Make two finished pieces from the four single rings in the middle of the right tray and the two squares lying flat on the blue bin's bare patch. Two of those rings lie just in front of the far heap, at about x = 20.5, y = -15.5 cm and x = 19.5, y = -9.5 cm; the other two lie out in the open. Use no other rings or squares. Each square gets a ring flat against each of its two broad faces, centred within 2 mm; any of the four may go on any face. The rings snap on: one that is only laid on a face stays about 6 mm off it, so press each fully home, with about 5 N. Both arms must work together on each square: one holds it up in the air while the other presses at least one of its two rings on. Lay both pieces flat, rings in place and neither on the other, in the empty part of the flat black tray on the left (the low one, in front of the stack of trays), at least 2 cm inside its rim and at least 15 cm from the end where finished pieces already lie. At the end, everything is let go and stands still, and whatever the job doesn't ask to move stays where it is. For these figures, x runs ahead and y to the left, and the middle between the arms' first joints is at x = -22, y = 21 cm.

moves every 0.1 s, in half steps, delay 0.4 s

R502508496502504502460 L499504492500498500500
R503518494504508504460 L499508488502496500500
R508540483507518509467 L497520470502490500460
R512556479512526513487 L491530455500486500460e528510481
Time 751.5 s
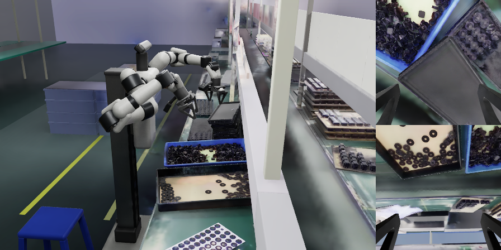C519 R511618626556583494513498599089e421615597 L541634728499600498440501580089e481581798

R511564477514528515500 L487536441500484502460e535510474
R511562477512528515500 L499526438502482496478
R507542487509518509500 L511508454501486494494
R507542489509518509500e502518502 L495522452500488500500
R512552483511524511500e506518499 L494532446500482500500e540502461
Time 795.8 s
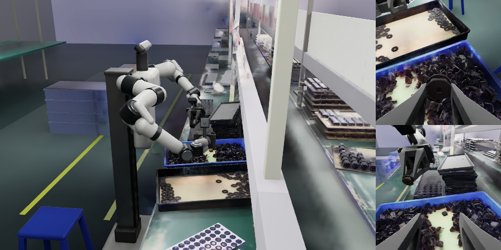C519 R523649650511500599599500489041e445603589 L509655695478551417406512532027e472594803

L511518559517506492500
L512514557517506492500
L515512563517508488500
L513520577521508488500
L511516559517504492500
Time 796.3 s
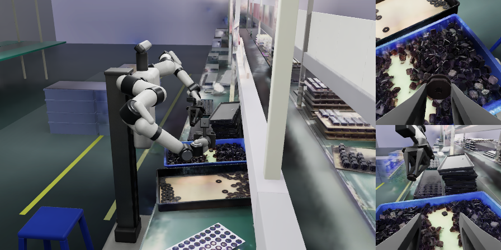C519 R523649650511500599599500489041e445603589 L509658707477561424408513538027e469583802

L508512555515506492500
L509516565517508490500
L513520581523508489500
L509514559517506494500
L510512557515506492500e483492496
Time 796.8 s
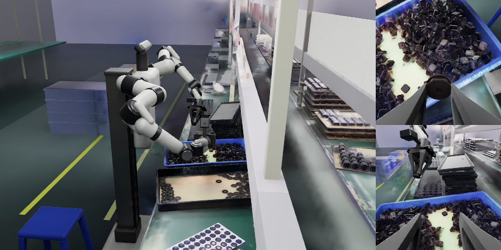C519 R523649650511500599599500489041e445603589 L511662721478572434412514545027e467575801

L510516567517508490500e481492496
L518514572521508488500
L521500544513508488500
L508510549513506492500
L510518571519506492500
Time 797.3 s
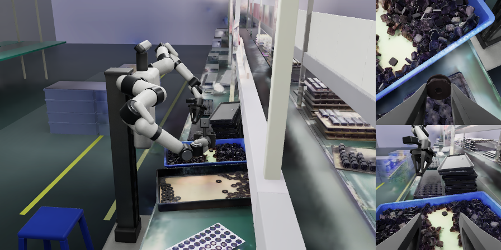C519 R523649650511500599599500489041e445603589 L512668740479583448415511552027e464570800

L513520581521506490500
L509512557515506492500
L506512554513506492500
L509516563517506492500
L511520579521506492500
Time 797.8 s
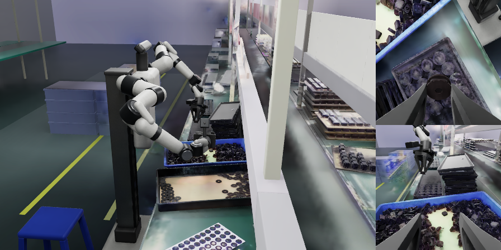C519 R523649650511500599599500489041e445603589 L515670752484590460420511558027e462568800

L508514555515504492500
L508516553513504492500
L509520563515506492500
L511522577519506492500
L507514547511504495500
